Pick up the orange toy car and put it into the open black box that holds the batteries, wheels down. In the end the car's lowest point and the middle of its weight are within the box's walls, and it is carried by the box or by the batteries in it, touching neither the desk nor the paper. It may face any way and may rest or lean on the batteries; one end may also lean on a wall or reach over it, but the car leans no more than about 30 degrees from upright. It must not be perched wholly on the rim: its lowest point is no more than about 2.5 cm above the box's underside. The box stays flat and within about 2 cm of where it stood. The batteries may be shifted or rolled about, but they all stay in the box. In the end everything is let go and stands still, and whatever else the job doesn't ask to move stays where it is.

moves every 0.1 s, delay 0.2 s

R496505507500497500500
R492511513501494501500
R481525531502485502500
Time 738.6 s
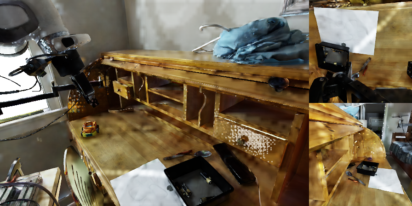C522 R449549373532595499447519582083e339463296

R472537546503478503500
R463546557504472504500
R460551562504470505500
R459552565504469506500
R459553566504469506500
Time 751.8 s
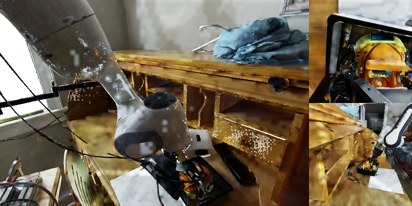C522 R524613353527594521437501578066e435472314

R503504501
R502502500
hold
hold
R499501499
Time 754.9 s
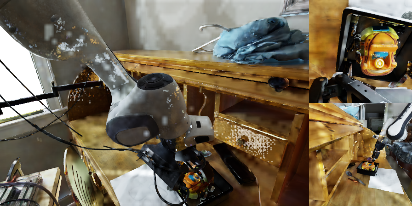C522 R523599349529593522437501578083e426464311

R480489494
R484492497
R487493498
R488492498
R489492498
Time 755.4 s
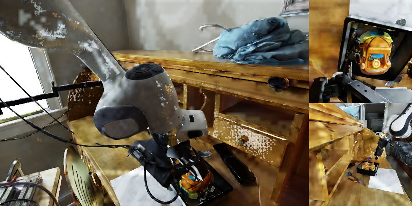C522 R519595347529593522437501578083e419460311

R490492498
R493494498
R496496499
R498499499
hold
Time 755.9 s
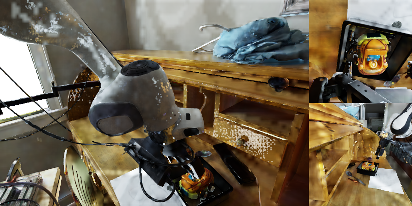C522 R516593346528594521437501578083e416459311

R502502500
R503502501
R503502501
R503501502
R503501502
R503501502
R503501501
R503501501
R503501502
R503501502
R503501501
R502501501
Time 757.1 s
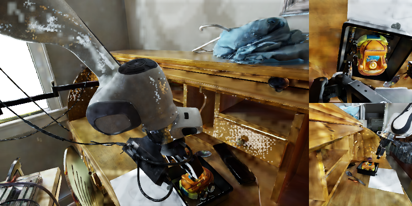C522 R516593346528594521437501578083e415458312

hold
hold
hold
hold
hold
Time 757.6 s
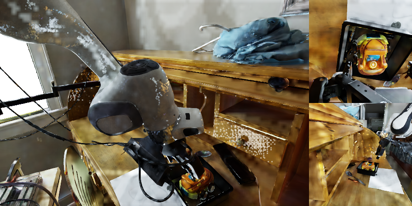C522 R516593346528594522437501578083e416459311

hold
hold
hold
hold
hold
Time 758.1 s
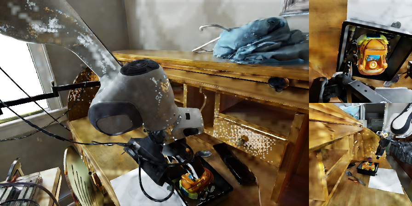C522 R516593346528594522437501578083e416459311

hold
hold
hold
hold
hold
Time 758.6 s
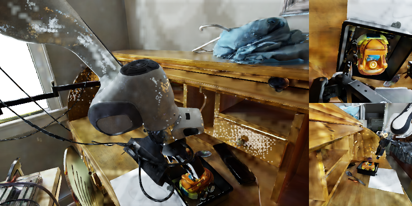C522 R516593346528594522437501578083e416459311

done
